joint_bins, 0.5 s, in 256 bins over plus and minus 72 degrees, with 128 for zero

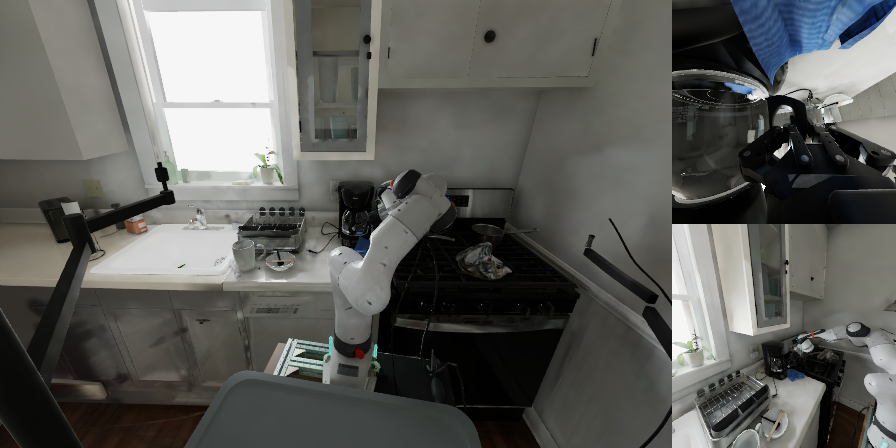R joints 123 -48 -122 -100 23 119 -103, 641 95 122, -1 87 -49, -99 5 11, 22. Camera -655 -66 705, 90 17 -39, 18 -98 0

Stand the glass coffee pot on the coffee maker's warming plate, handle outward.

129 127 127 128 128 129 127 0
